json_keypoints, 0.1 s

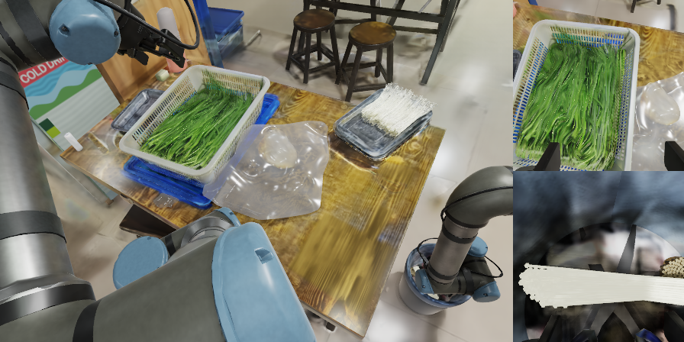R 425 -351 149, -10 14 -98, 80 60 0, 87. L 371 434 1126, 48 0 -88, 0 -100 0, 88. Camera -112 13 1472, 55 30 -78, 31 -94 -15
{"right": {"points": [437.4, -367.7, 267.2, 382.3, -383.2, 148.8, 468.1, -318.6, 149.2]}, "left": {"points": [313.5, 433.6, 1230.9, 371.3, 380.3, 1125.5, 371.2, 487.9, 1125.9]}}

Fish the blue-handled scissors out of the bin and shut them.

{"right": {"points": [436.1, -366.4, 264.9, 383.2, -380.1, 146.6, 464.5, -319.1, 146.8]}}
